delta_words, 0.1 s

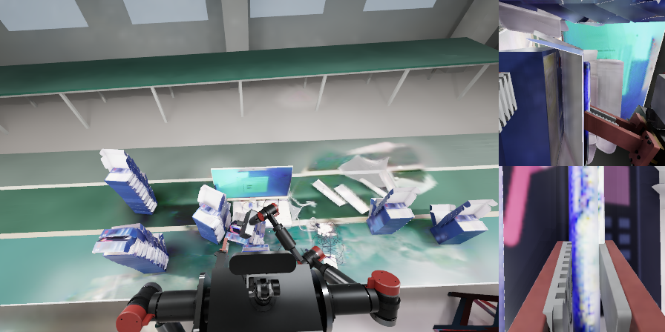R -75 1152 511, -38 90 19, 27 -8 96, 12. L -162 1162 431, 12 0 99, 1 -100 0, 69. Camera 1356, -2 75 66, 100 3 0

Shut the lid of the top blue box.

R down 4 away 1 tipaway 0 close 5 L right 0 tipaway 0 open 1
